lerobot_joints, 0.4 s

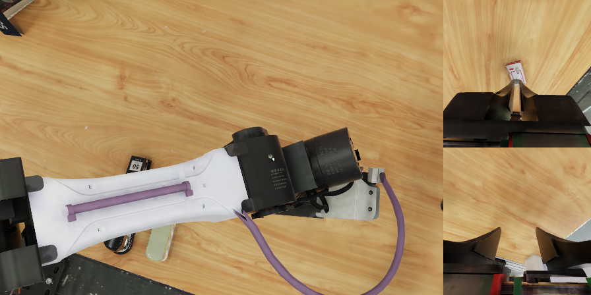R joints -7 91 64 -46 -12 -33, 310 -329 82, 30 16 -94, 47 -88 0, 82. L joints -57 118 91 -43 7 20, 233 -63 50, 7 -33 -94, -98 -22 0, 11. Camera 155 -3 759, 16 6 -99, 32 -95 0
{"right_j1.pos": -6.7, "right_j2.pos": 90.5, "right_j3.pos": 63.7, "right_j4.pos": -45.6, "right_j5.pos": -11.9, "right_j6.pos": -33.0, "right_grip.pos": 99, "left_j1.pos": -56.6, "left_j2.pos": 118.2, "left_j3.pos": 90.7, "left_j4.pos": -43.2, "left_j5.pos": 6.7, "left_j6.pos": 19.7, "left_grip.pos": 13}

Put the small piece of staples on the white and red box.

{"right_j1.pos": -6.7, "right_j2.pos": 90.5, "right_j3.pos": 63.7, "right_j4.pos": -45.6, "right_j5.pos": -11.9, "right_j6.pos": -33.0, "right_grip.pos": 100, "left_j1.pos": -56.2, "left_j2.pos": 118.8, "left_j3.pos": 89.0, "left_j4.pos": -40.6, "left_j5.pos": 7.0, "left_j6.pos": 20.0, "left_grip.pos": 0}
